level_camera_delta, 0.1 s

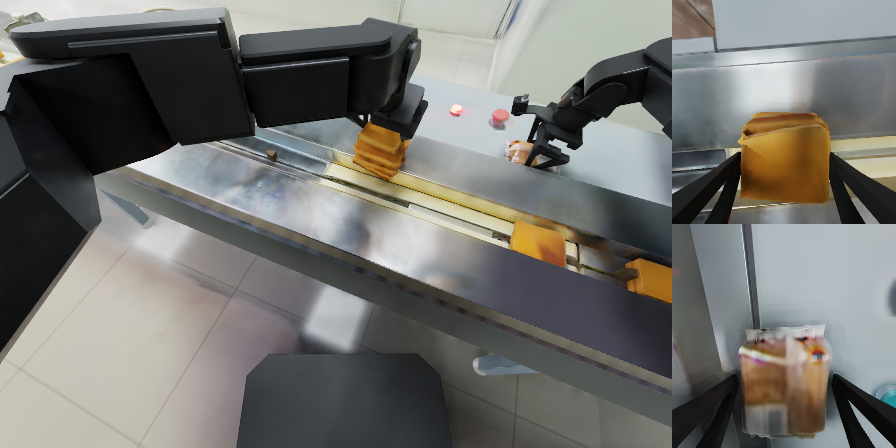R 430 438 435, -12 99 4, 42 1 91, 85. L 89 338 399, 16 94 30, 88 -1 -47, 74. Base. Camera 458, 0 86 51, 100 0 0

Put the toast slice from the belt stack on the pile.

R500500500500500500502 L499501503501500500497 B500500500
